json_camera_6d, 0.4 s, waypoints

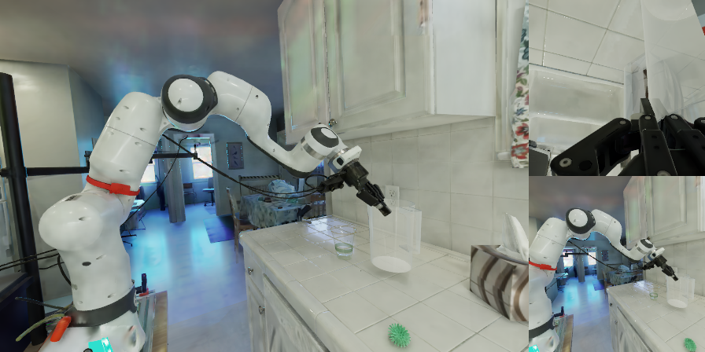R 359 103 626, 50 77 -40, 71 -9 70, 6. Camera 388, -7 -100 -7
{"arm": {"position": [0.359, 0.103, 0.626], "rotation": [-0.498, 0.634, 0.592, 0.711, -0.093, 0.697], "gripper": 0.006}}

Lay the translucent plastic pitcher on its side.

{"arm": {"position": [0.313, 0.101, 0.506], "rotation": [-0.165, 0.461, 0.872, 0.853, -0.377, 0.361], "gripper": 0.000}}
